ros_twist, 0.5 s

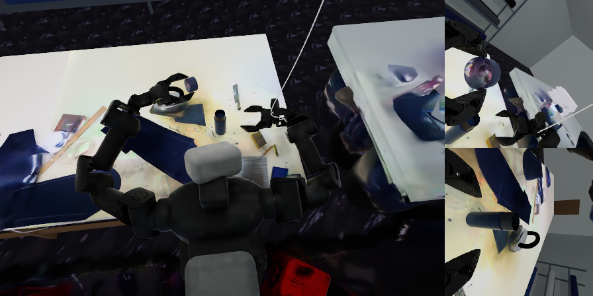R 518 -165 151, 32 89 -32, 94 -33 1, 92. L 551 63 400, 48 -84 -24, -76 -26 -60, 62. Camera -186 -15 1210, 46 -3 -89, -10 -99 -2

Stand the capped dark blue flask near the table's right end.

right_twist: {linear: {x: 0.062, y: 0.208, z: -0.106}, angular: {x: -0.01, y: 0.01, z: 0.00}}
right_gripper: {position: 0.092}
left_twist: {linear: {x: 0.000, y: 0.000, z: 0.000}, angular: {x: 0.00, y: 0.00, z: 0.00}}
left_gripper: {position: 0.040}
